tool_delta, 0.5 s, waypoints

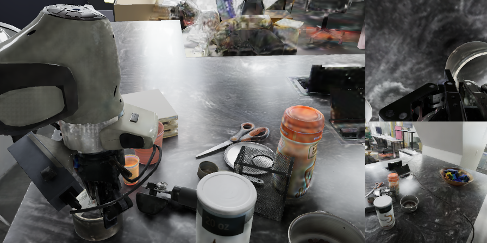R -124 446 413, -1 100 2, -65 -2 76, 7. Camera 494, 0 52 85, 100 0 0

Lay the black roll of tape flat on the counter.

R510488507503500498493
